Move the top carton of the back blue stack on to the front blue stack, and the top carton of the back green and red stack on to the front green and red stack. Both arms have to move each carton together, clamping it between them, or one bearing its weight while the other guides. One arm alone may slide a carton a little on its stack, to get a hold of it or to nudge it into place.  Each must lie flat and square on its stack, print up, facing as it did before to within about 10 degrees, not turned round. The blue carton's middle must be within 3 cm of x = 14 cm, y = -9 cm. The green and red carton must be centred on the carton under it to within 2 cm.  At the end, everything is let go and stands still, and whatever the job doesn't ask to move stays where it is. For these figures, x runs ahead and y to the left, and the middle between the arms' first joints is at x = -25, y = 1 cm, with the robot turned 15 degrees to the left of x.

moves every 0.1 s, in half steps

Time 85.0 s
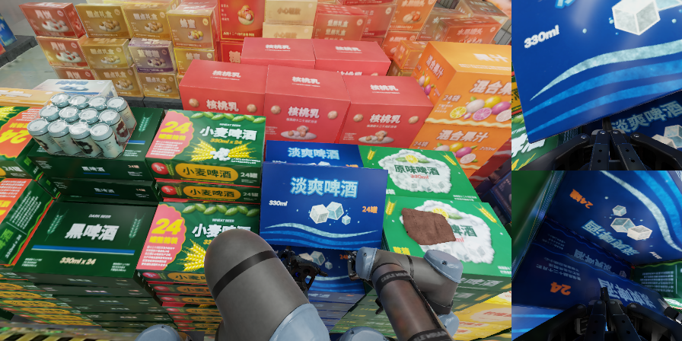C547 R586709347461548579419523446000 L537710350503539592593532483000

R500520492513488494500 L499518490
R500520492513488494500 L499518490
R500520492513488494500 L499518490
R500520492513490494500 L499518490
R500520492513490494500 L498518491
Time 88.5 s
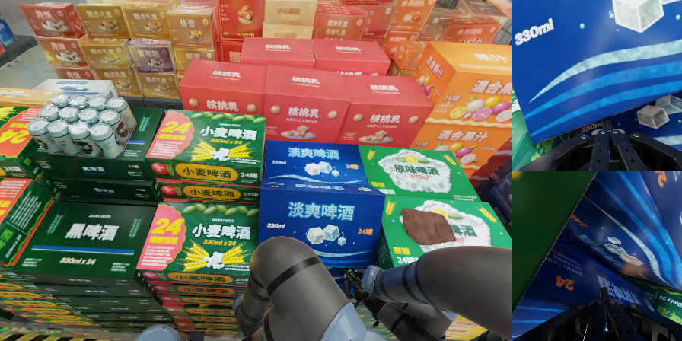C547 R586728340453532582431544443000 L536729343503539592593533483000

R497506497 L500502500
R497506497 L500502500
R497504497504500499500 L500502500
R499504499 L500502500
R499504499 L500502500
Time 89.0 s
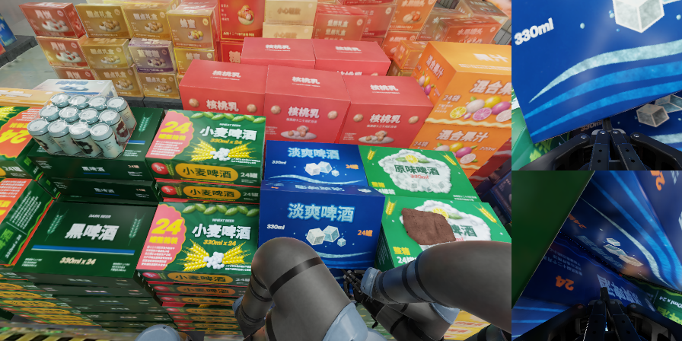C547 R586729340453531583431545444000 L536730343503539592593533483000

R499506499 L500502500
R499506499 L500504500
R499506499
hold
hold
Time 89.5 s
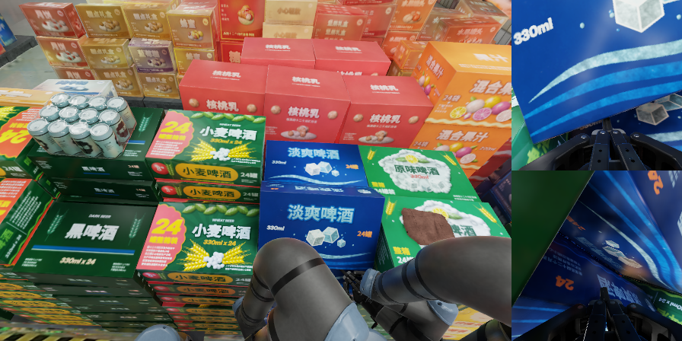C547 R586731340453531583431545444000 L536731343503539592593533483000

hold
L501496501
L501494501
L501494501
L501494501
L501494501
R500502497 L500500500
R499506496 L500506500
R499512496 L499510499
R497514494 L499514499
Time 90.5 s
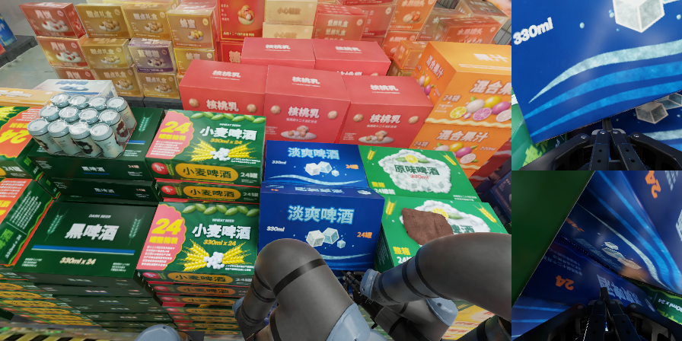C547 R586732340453531583431545444000 L536732342504539592593532483000

R497516494 L499516499
R497516494 L500516497
R500500500500500500500 L500500500
R500500500 L500500500
R500496500 L499496499
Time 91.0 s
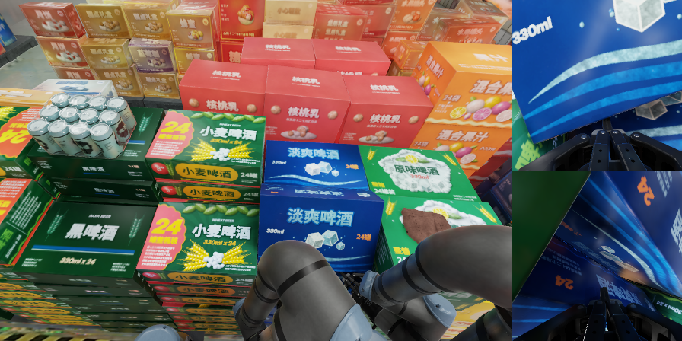C547 R586734339453531583430545444000 L536734342503539592593532483000

R501486501 L499494499
R501484501 L497494497
R501476504 L496494496
R503478503 L497496494
R501480501 L499498493
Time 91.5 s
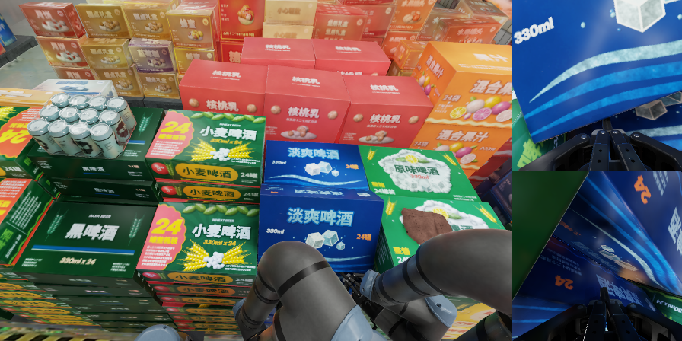C547 R586733338453532582430543443000 L536734341503538592593532483000

R501480501 L499498493
R503478500 L499486499
R501480499 L499488499
R501480499 L500488500
R500484497 L500490492
